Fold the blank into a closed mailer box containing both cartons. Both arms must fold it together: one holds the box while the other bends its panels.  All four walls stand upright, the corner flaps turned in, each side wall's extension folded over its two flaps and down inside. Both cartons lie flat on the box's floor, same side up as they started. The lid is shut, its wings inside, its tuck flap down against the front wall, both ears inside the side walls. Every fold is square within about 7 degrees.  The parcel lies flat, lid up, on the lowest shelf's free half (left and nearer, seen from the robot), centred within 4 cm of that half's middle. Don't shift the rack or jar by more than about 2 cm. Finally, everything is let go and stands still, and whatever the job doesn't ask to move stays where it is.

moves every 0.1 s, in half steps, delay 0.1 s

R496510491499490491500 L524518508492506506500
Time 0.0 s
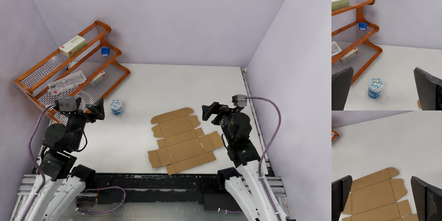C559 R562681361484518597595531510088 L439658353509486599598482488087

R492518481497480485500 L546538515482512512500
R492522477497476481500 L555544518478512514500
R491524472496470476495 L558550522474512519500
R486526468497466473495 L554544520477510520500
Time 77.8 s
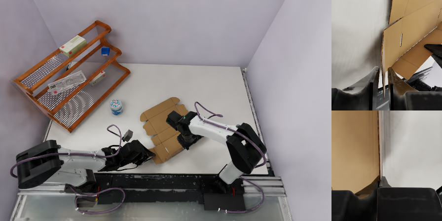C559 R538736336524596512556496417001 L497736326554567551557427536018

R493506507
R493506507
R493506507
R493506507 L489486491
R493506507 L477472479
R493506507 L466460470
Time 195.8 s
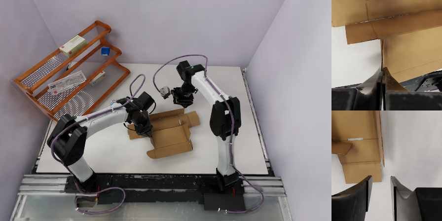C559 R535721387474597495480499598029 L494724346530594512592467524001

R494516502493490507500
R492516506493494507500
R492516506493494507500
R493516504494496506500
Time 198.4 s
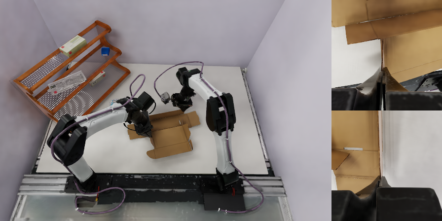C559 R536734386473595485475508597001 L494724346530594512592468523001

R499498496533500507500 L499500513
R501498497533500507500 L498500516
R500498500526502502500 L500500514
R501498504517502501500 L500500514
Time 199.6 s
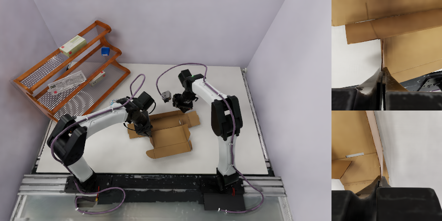C559 R536734385469595496500504600001 L494724346530594513592468522001

R501498490503560493500
R501498490503560493500
R501498490503560493500
R501498490503560493500
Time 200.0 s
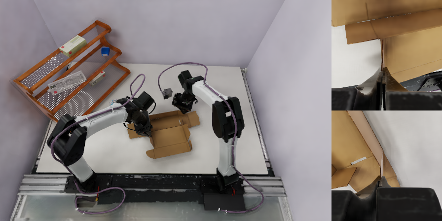C559 R536734383470595502525505597001 L494724346530594513592468522001

R499498491503562493500
R499498491506562494500
R499498491506562494500
R497500492506562494500
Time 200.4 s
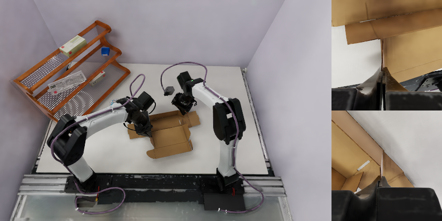C559 R535734382473596509549505587001 L494724346531594512592467523001

R498498494504562492500
R498500494503564493500
R498500494506564494500
R497500495506564494500
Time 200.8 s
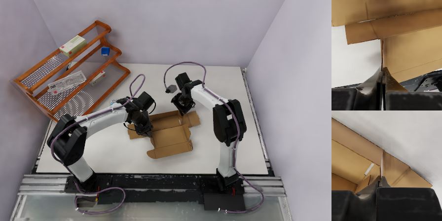C559 R534734381478596515569505572001 L494724346531594512591467524001

R497500495506562494500
R498500497506562494500
R498500497506560494500
R498500497507560496500
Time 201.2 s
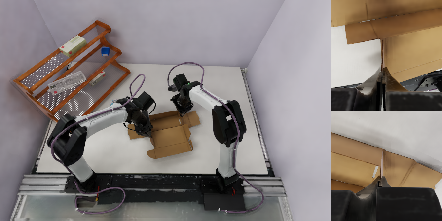C559 R533734380484597520585503552001 L494724346531594512591467524001

R499500498507546496500
R502500499507532496500
R503500501507520496500
R506500501505514497500
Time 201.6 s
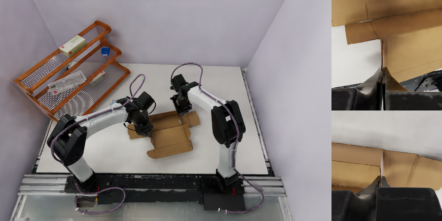C559 R532734380489597522593503537001 L494724346531594512591467524001

R506500501505512497500
R506500501507510496500
R504500499505508497500
R506500501505506497500
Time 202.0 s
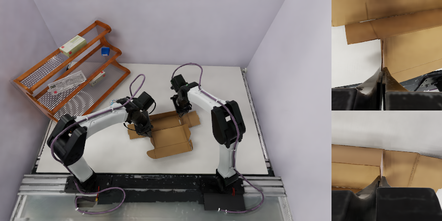C559 R531734380490597523594502533001 L494724346531594512591467524001

R507500503
R507500503
R507500503
R504500502
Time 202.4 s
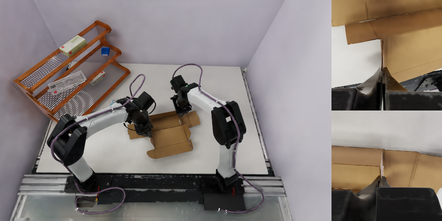C559 R531734379490596524595502531001 L494724346531594512591467524001

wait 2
R504500502
R503500501
R500500500
R497500499502498499514
R499500498502498499511
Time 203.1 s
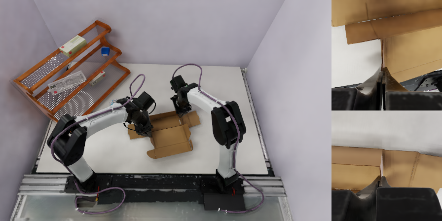C559 R532734379491596525595501531001 L494724346531594512591467524001

R500500500500498500509
R491494501
R485492503500498507500
R484492501498496508500
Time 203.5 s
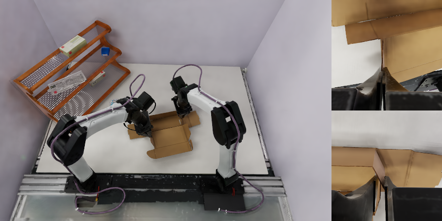C559 R534735379495597526595497530012 L494724346531594512591467524001

R484492501498496508511
R485492503498498508511
R488492503500498507508
R491492504
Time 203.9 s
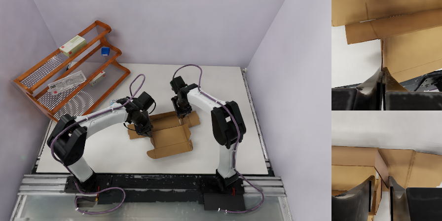C559 R533735379494597525595498530022 L494724346531594512591467524001

R493494504
R496494505
R498496504
R499496503
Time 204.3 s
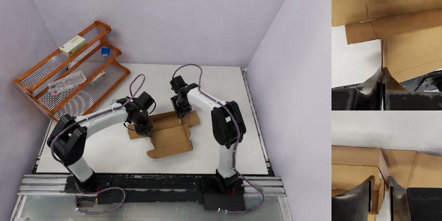C559 R532734379492597525595500531022 L494724346531594512591467524001

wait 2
R501498502502498499493
R501498502502494499493
R501496502500492500489
R501496502500490500493
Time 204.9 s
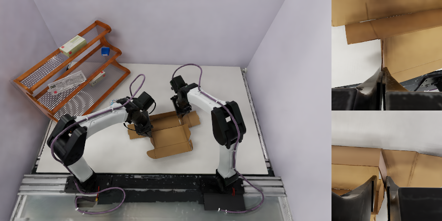C559 R532734379492597525595500532015 L494724346531594512591467524001

R503496501500490500487
R502496499500490500491
R499498496500506500500
R497498495500524500500
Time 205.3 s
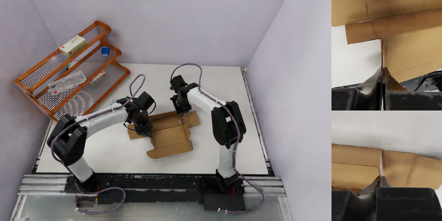C559 R532734380491596525593500536001 L494724346531594512592467524001

R494498494500538500500
R495498496500548500500
R495498496501552497500
R493500497501552497500
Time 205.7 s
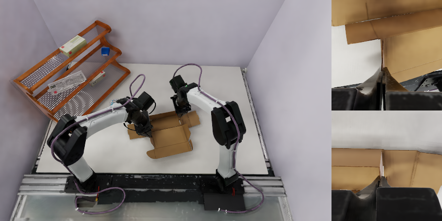C559 R531733380493596526597501524001 L494724346530594512592467524001

R495504496498552497500
R494508494498552497500
R498512494497540495500
R500518493495528496500
